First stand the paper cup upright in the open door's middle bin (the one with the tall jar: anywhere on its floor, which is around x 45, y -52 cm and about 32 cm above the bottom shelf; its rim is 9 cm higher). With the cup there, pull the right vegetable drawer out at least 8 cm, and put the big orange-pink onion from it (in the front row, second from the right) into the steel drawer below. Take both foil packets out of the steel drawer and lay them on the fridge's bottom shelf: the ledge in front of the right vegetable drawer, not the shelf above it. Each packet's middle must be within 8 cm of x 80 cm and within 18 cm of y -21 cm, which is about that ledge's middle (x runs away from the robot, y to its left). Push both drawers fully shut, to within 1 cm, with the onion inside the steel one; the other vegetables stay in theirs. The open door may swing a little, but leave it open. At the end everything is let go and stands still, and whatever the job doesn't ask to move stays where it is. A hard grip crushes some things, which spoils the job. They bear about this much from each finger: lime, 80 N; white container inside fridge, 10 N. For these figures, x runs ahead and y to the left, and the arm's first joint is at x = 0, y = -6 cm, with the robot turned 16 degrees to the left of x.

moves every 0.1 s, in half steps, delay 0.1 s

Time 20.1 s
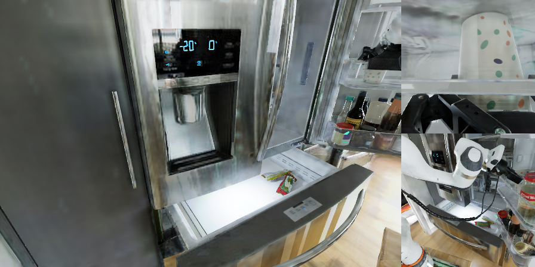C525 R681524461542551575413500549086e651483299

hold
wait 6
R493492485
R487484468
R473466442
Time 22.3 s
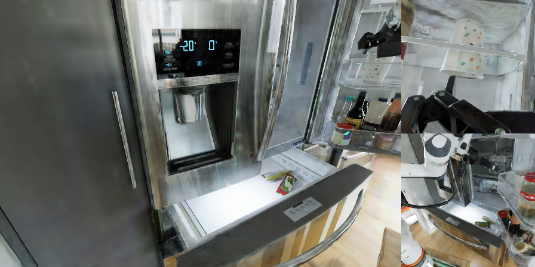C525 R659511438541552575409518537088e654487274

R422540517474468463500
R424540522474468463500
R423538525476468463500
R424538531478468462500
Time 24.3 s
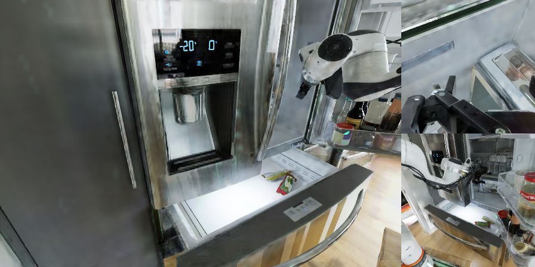C525 R611545461528544585456585471088e643483306

R452556567507478497469
R448556568506476495469
R446564574508474494471
R455558560505480497482
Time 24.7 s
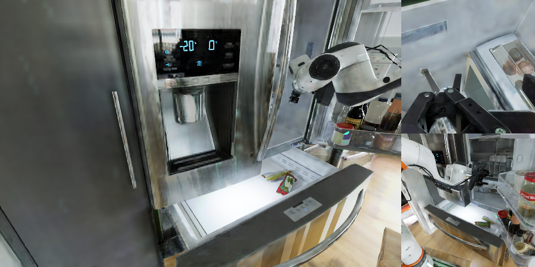C525 R605551468522538590466589471070e640485316

R453564564505478496492
R449568566505476496500
R442572571506474493500
R454566559503478497500
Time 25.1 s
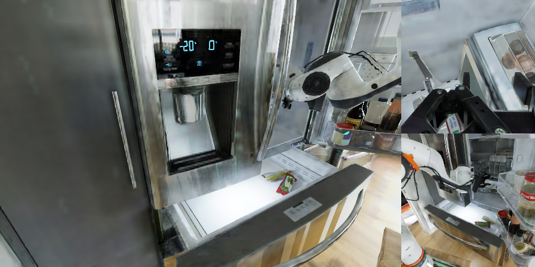C525 R600558476516532593476593472057e636488325

R453570559501478497500
R450572563502476495500
R445576567503474492500
R455570556500478496500
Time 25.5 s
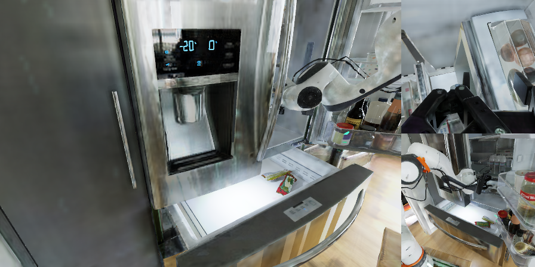C525 R593565484508527596487596474057e633492334

R457574560498480496500
R456574562500478496500
R452578568501476493500
R466568555499482498500
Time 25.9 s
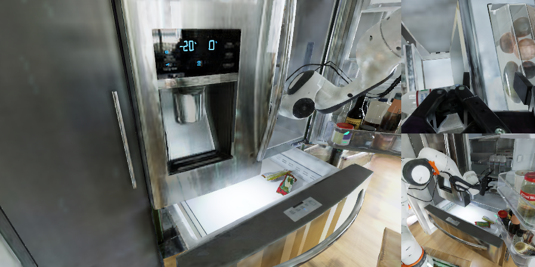C525 R587572491500523597497597477057e630498343

R468566564497486499500
R468560568496488502500
R470554569496488502500
R474550567495490503500
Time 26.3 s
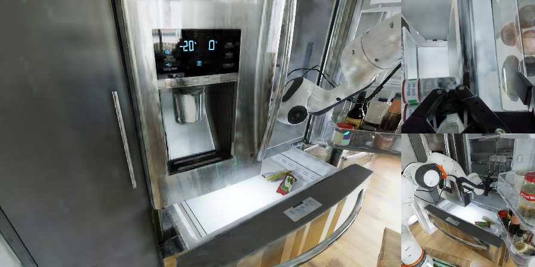C525 R581577499494520598503598480057e627505351

R480548562491492504500
R484542556489494505500
R488538550491496504500
R493536541490496502500
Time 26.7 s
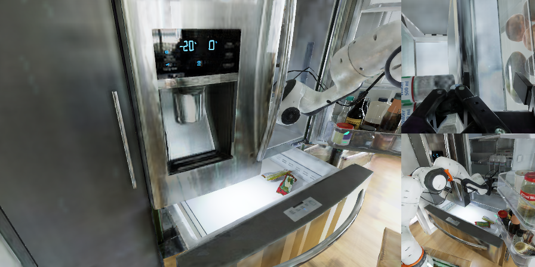C525 R577579507492519598504598481057e625511357

R497536532488498503500
R499536527488498503500
R500534524488498503500
R499534522488498503500
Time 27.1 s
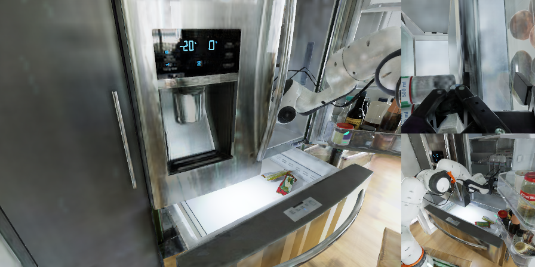C525 R575579511491518598504598482057e625515360

R499534522488498503500
R502534519488498503500
R500500500500500500500
hold
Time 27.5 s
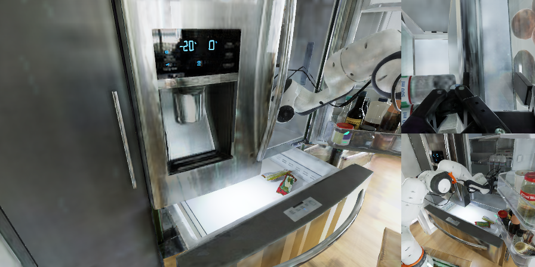C525 R574579513491519598505598482057e624517361

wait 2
R504508500499500503500
R508514498497500503500
R512520497495500504500
R512524501492500506500
R511528506490500507500
R509526509490500507500
R507526515490500507500
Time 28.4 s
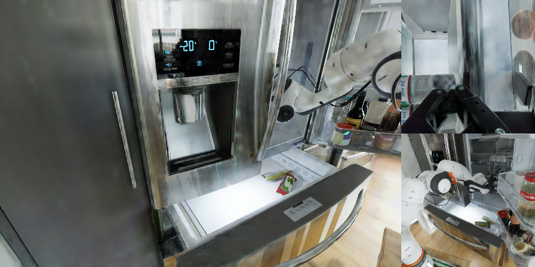C525 R574579513491519598505598482057e624517361

R507526515490498507500
R507526515492498506500
R507526515492498506500
R507526515494500505500
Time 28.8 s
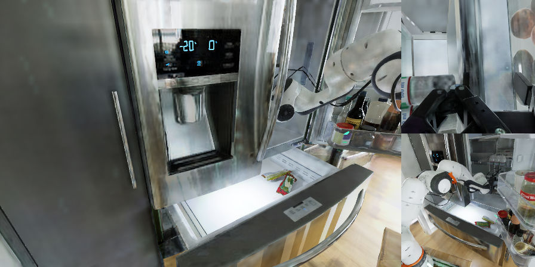C525 R574579513491520598504598481057e624517362

R507526515494500505500
R507526515494500505500
R507526515494500505500
R507526515494500505500
R510526507494500505500
R513526500494500505500
R516526497494500505500
R518526492494500505500
R522526485494500505500
R524526480494500505500
R526526479492500506500
R523524478492500506500
